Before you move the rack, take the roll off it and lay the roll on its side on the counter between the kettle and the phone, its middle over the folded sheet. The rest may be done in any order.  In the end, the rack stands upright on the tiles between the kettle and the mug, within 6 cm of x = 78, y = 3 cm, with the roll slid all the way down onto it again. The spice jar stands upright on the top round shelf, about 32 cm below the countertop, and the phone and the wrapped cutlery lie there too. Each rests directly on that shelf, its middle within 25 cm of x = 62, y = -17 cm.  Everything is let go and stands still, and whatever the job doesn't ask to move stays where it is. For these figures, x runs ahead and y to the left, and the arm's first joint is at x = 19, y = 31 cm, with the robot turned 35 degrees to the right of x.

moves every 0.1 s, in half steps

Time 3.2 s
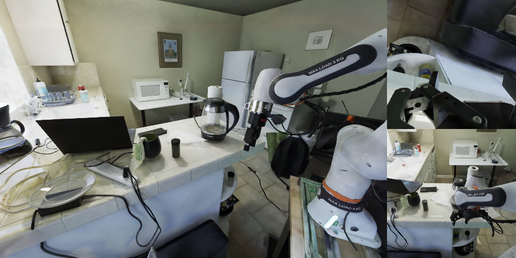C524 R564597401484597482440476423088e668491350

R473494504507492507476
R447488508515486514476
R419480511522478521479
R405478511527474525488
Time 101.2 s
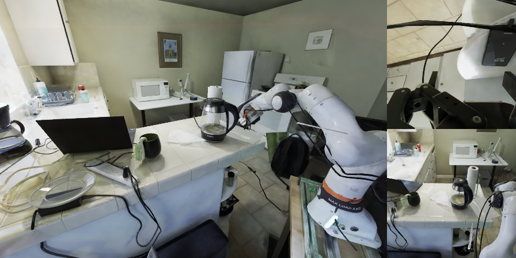C524 R573653545434574507500510401088e625545437

R544330462492528506500
R538330456491528509500
R535330453490528510500
R533330452491528511500
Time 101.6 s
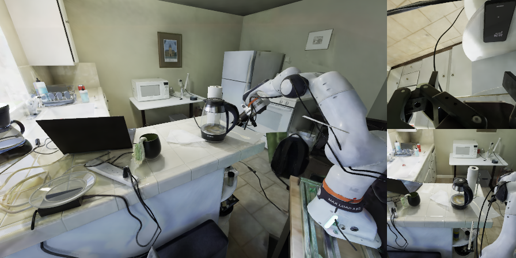C524 R577629542433573513488507401088e628525429

R531332454491530511500
R531332454492528513500
R528332453492528513500
R528332453490528514500
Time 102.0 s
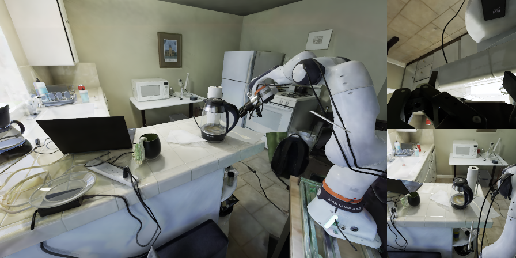C524 R582605539432570520475503403088e631510418

R525332453490528514500
R523334452490526514500
R510336444492526513500
R502340437492526513500
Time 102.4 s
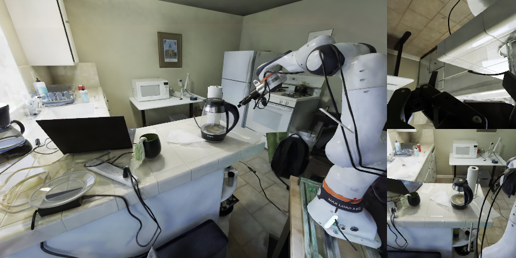C524 R584580536430566527462498407088e634499405

R481348425495524511500
R469356419497526510500
R448372409500526507500
R432386401502526506500
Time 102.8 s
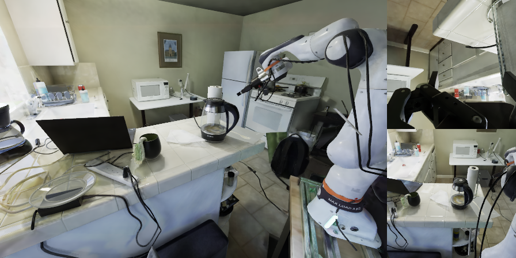C524 R578558527430562536452496413088e637491389

R430414405502522503500
R435438411504518502500
R443454423504516502500
R465472444501512502500
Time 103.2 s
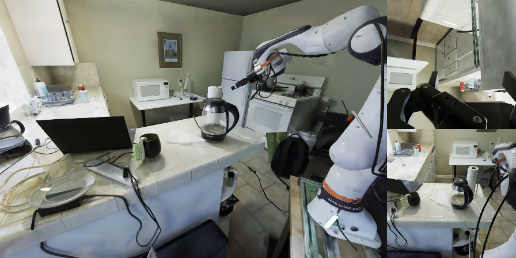C524 R565547515432560542445497417088e638488376

R465474447501512502500
R463470451503512500500
R457468450503512500500
R455468451504512502500
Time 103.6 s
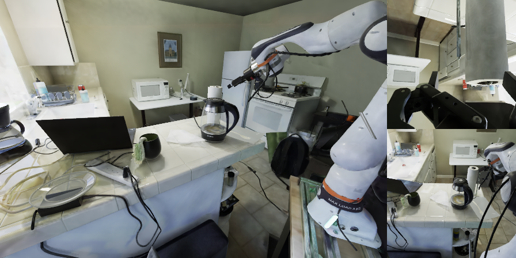C524 R558543508434560546441499419088e639487371

R464472457504510502500
R475478464501508502500
R483482473501508502500
R491486480501508502500
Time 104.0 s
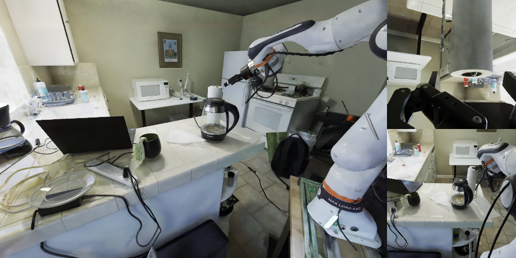C524 R552540503435558549439499421088e639486367

R493488483501506502500
R492490486501506502500
R492488486
R492488486
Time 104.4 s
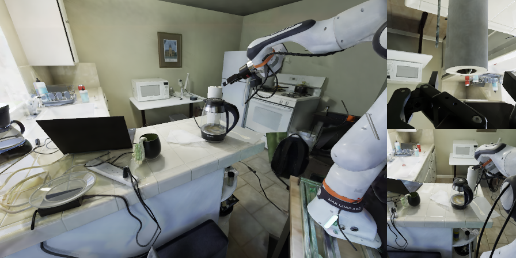C524 R550539501436558550438500421088e639486366

R492488486
R497492490
R500494493
R504496495
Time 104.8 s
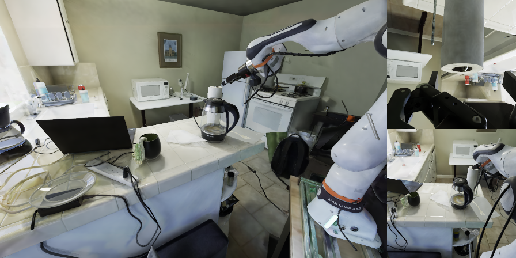C524 R549538500436558551438500421088e639486365

R505496497
R505496497
R505496497
R503496498
